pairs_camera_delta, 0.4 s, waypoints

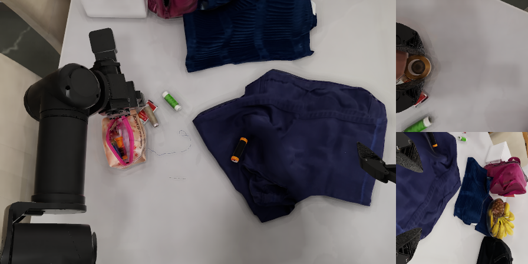R 346 -3 819, -38 -52 76, 89 -44 14, 92. L -175 -62 1009, -5 5 100, 98 -21 6, 42. Camera 958, 0 -32 -95

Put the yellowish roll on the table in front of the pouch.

L: position x=+0 y=-4 z=-5 rotation rx=+0.0 ry=-0.1 rz=+0.0 grip=-42
